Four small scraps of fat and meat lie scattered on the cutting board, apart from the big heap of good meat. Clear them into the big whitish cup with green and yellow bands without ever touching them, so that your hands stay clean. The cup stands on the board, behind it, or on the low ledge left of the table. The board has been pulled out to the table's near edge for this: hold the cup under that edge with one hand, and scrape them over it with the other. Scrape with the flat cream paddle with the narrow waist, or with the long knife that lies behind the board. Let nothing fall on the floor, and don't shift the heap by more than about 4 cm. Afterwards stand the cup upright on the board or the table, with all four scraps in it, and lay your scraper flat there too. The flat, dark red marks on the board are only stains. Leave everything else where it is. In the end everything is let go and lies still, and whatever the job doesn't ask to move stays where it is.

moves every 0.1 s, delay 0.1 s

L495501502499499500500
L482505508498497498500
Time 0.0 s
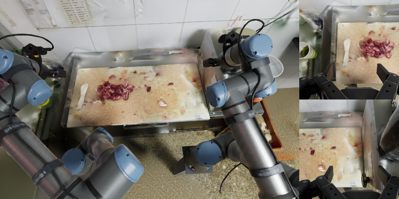C563 R578662382495588548600502505087 L386665370498589546600500504087

L463510517496493497500
L442518524494489495500
L425528529492486494500
L410539530490484492500
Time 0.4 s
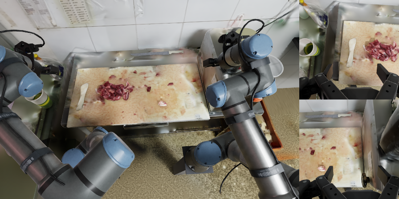C563 R578662382495588548600502505087 L372670376498591540599496514087

L400552530489482492500
L393564525488480491500
L392576519488480491500
L394585512489480491500
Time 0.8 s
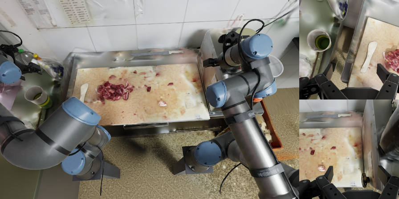C563 R578662382495588548600502505087 L336689385500596527592489536087

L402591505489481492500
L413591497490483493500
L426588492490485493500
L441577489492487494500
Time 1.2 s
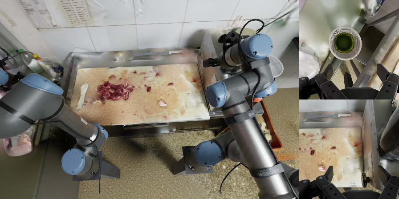C563 R578662382495588548600502505087 L302721386506599515580486558087

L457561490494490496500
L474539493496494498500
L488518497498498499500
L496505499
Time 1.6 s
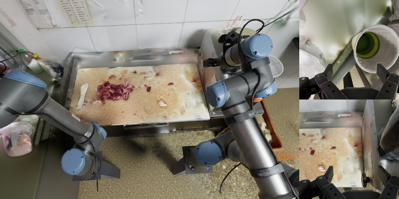C563 R578662382495588548600502505087 L287742383509599509572487568087

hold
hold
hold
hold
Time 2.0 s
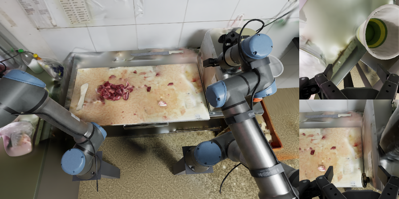C563 R578662382495588548600502505087 L287742383510599508572487568087

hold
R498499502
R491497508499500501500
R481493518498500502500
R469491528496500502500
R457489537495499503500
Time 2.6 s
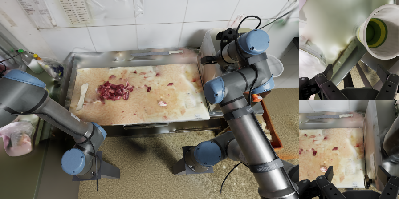C563 R574660386494588546600504505087 L287742383510599508572487568087

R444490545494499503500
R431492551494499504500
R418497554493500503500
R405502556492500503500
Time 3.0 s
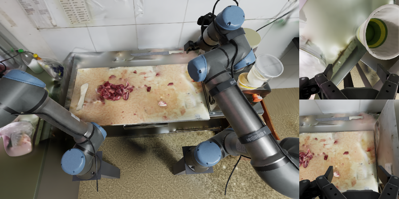C563 R553657402490591540600508506087 L287742383510599508572487568087

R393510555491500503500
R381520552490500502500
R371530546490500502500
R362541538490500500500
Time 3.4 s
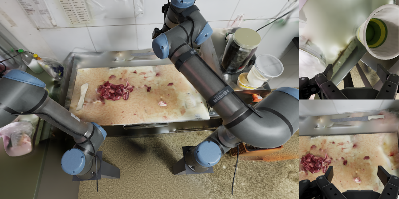C563 R513661420487595529599512505087 L287742383510599508572487568087

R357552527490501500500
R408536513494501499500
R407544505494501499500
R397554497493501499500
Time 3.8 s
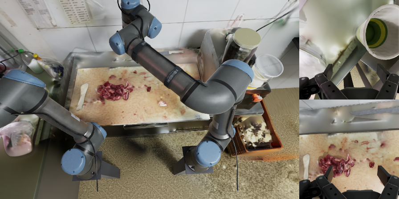C563 R470676429488597520599512503087 L287742383510599508572487568087

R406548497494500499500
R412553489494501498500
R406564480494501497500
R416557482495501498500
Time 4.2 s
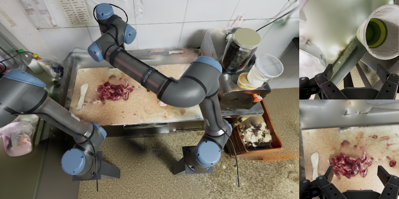C563 R437694426490599512599510501087 L287742383510599508572487568087

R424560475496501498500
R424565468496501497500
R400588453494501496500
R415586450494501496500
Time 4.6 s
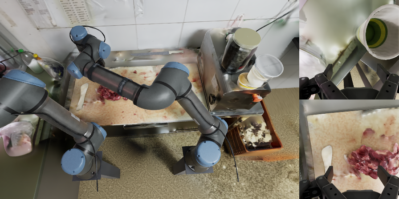C563 R406719415494600506600507499087 L287742383510599508572487568087

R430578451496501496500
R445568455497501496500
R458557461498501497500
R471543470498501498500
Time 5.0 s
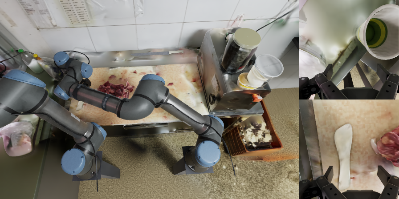C563 R380748396499600501600501498087 L287742383510599508572487568087

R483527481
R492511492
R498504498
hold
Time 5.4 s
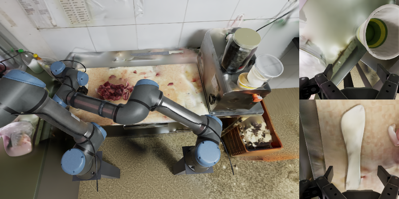C563 R376754392500600500600500497087 L287742383510599508572487568087

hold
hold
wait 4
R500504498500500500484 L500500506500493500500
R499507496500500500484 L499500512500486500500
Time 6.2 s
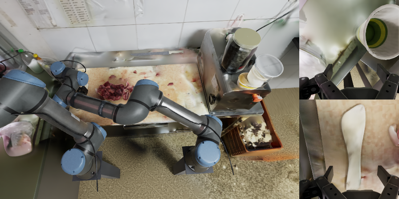C563 R376755391500600500600500497087 L287742383510599509572487569087

R499507496500500500485 L499500512500487500500
R498504496 L499501512500487500500
R499506496 L499501513500486500500
R499505496 L500501512500487500500
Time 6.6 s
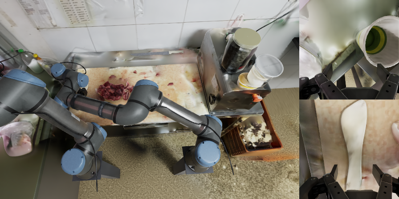C563 R375758390500600500600500497071 L286742386508599510560487579087

R499504496 L500500513500488500500
R499504496 L499501514500486500500
R499503496 L499501513500488500500
R499502497 L500504509500491500460
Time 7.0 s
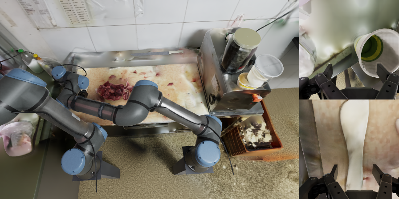C563 R375761388500600500600500497071 L285742392506599511543487590087

R499502497 L501506508500493500460
R499503497 L501508507500494500460
R499502497 L501508504500497500471
R499500499 L501511502500500500486
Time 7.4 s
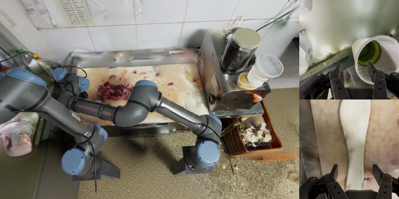C563 R375763387500600500600500497071 L285744394505599512537487592051

R499500500 L502515502500500500494
R499500500 L503518502
R499501500 L503517502
R500503500 L503517502
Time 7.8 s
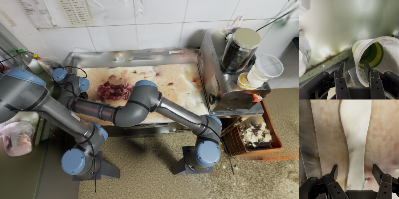C563 R375763387500600500600500497071 L285749394505599512537487592041

L502513502
R500502500500501500460 L502508502500500500460
R500500501500501500460 L502502501500500500460
R500500501500500500460 L502501501500500500460
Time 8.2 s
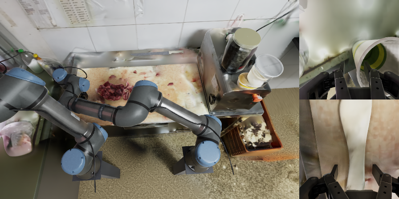C563 R375764387500600500600500497062 L286753395505599512537487592033

R500500500500500500460 L502500500500500500474
R500500500500500500460 L501500500500500500491
R500500500500500500460 L501500500500500500492
R500500500500500500460 L501500500500500500492
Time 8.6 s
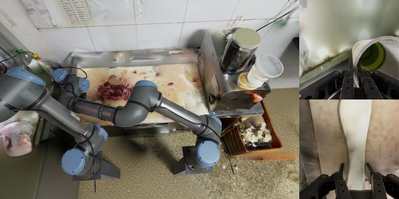C563 R375764387500600500600500496045 L286753395505599512537487592008

hold
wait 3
L500494500
L500488500
L500483501
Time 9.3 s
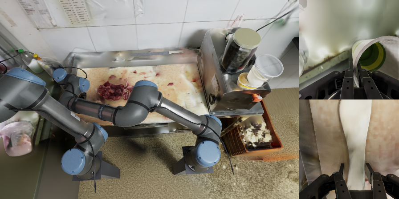C563 R375764387500600500600500496045 L286752394505599512537487592008

L499481501
L499481501
L498481500
L498482500
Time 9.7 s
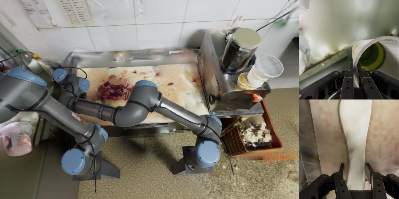C563 R375764387500600500600500496045 L286746395505599512537487592008

L498485500
L499485500
L499484500
L498481500
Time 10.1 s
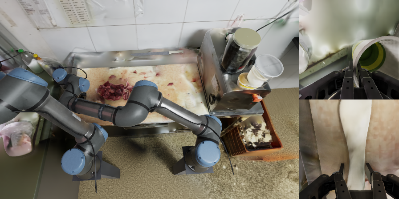C563 R375764387500600500600500496045 L286740395505599512537487592008

L498481501
L498482500
L499482500
L499482500
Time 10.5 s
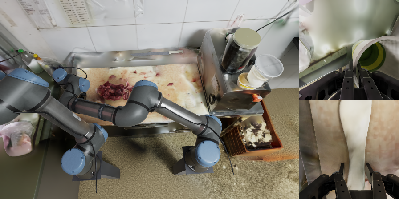C563 R375764387500600500600500496045 L286735395505599512537487592008

L498484500
R501495503 L498486500
R501489505 L499486500
R501484508 L499485500
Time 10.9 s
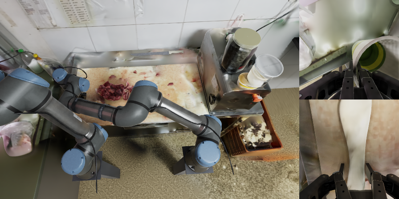C563 R375763387500600500600500496045 L286730395505599512537487592008

R501483508 L499485500
R501484508 L498485500
R501490506 L498489500
R501489506 L498489500
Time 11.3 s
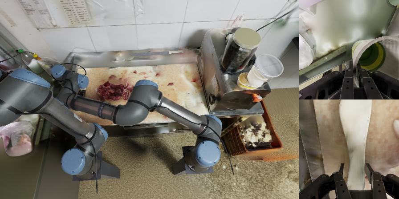C563 R375758389500600500600500496045 L286725395505599512537487592008

R502489506 L499489500
R502485508 L499485500
R501483508 L499485500
R501485508 L498485500
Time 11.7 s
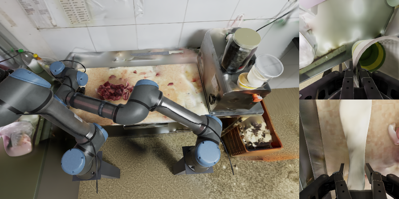C563 R375753391500600500600500496045 L286721395505599512537487592008

R501490506 L498489500
R501495504500478500490 L498494500
R501499501500455500490 L499498500
R500500501500438500490 L499498500
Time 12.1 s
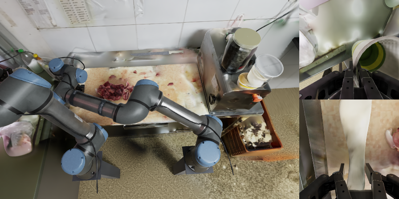C563 R376750393500600500598500520045 L286718395505599512537487592008

R500500501500439500490 L499498500
R500500501500439500490
R500500500500439500490
R500500500500438500490
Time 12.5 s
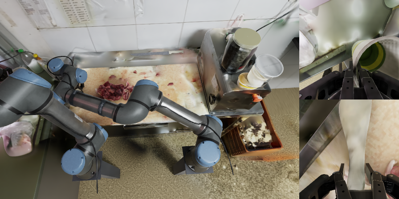C563 R376750393500600500564500577045 L286718395505599512537487592008

R500500500500439500490
R500500500500439500490
R500500500500439500490
R500500500500461500490
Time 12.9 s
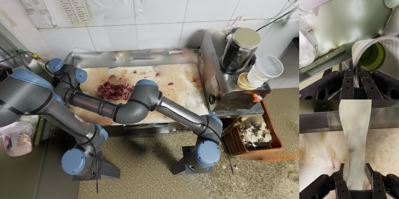C563 R376750394500600500483500598045 L286718395505599512537487592008

R500499499500483500490
hold
hold
R499497500
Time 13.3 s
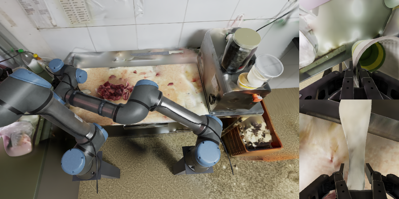C563 R376751393501600500468501595045 L286718395505599512537487592008

R499497500
R499497500
hold
hold
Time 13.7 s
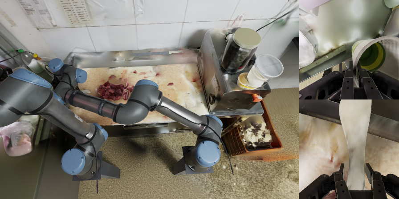C563 R376750393500600500468500595045 L286718395505599512537487592008

R502499502
R507498507
R516496515
R526494524500502500490
R536492530
R545491535500503500490
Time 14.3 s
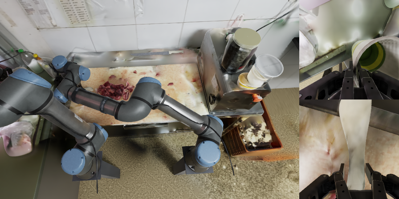C563 R382749399501600500469500595045 L286718395505599512537487592008

R556490538500503500490
R565490539500504500490
R575490538500504500490
R583490536500504500490
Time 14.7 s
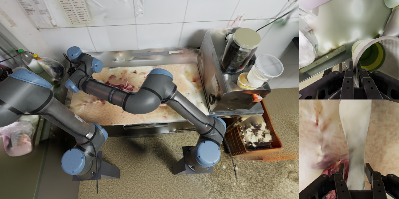C563 R402745412501600499473501596045 L286718395505599512537487592008

R591492531500504500490
R598494526501505501490
R604496519501505501490
R608498511500505500490
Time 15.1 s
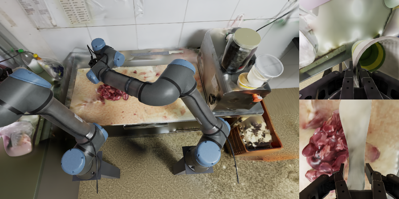C563 R435743423500600500478500598045 L286718395505599512537487592008

R610499503500504500490
R611502495500505500490
R609505486500505500490
R605507479500505500490
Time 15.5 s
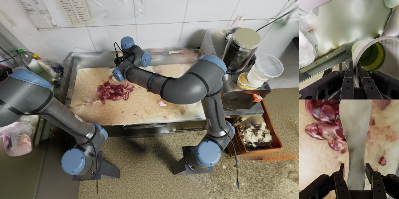C563 R474743424500600500484500599045 L286718395505599512537487592008

R599509473500504500490
R593511469501504500490
R585512466500504500490
R576512465500503500490
